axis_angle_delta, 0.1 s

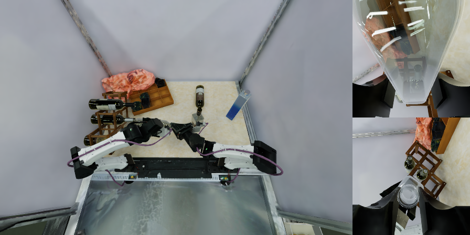R 200 14 243, 85 52 -11, -11 -2 -99, 31. L 220 164 229, 70 -10 -71, -71 7 -70, 56. Camera -140 -20 973, 47 2 -88, 1 -100 -2

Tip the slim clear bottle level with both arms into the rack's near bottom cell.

right position: -0.6 0.2 2.3; rotation: 0.98 -0.10 0.16 9.1; gripper: 0.0
left position: 0.0 -0.4 0.5; rotation: 0.11 -0.22 -0.97 0.9; gripper: 8.7
